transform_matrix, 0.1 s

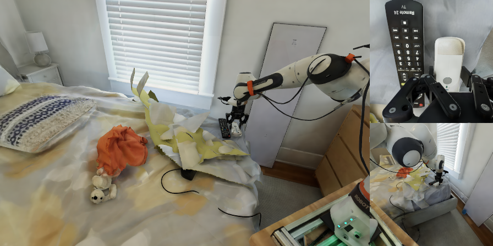R 710 -71 15, -11 6 -99, -41 -91 -1, 55. Camera -68 646 712, 75 -35 -56, -40 -91 4
matrix: 0.905 -0.411 -0.107 0.710 -0.407 -0.911 0.063 -0.071 -0.124 -0.013 -0.992 0.015; gripper: 0.055

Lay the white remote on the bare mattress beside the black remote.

matrix: 0.900 -0.421 -0.115 0.708 -0.419 -0.907 0.045 -0.080 -0.123 0.007 -0.992 0.015; gripper: 0.015
